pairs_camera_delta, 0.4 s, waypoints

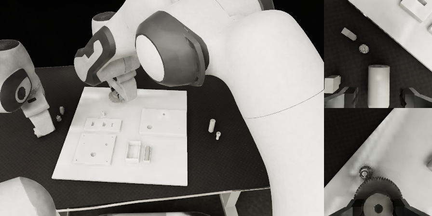R -154 -54 972, 0 69 73, 62 57 -54, 33. L -377 42 884, 0 69 73, 59 59 -56, 49. Camera 726, 0 -69 -73

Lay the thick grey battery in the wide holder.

R: position x=+1 y=+2 z=+0 rotation rx=-0.1 ry=-0.3 rz=+0.1 grip=-33 | L: position x=+1 y=+0 z=+0 rotation rx=+0.0 ry=-0.1 rz=+0.0 grip=+2
